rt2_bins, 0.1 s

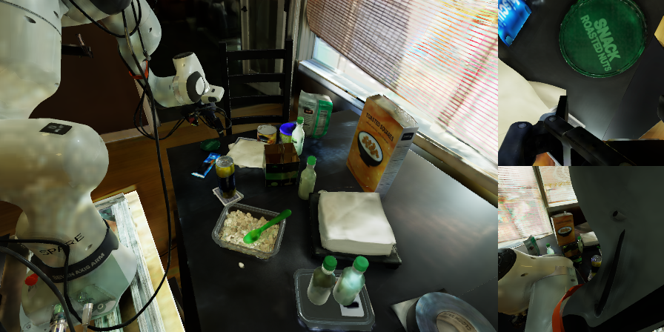R 495 451 53, 26 0 -97, -3 100 -1, 87. Camera 151 -395 629, 39 65 -65, 85 -52 -1

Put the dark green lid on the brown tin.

0 128 126 124 128 128 128 0
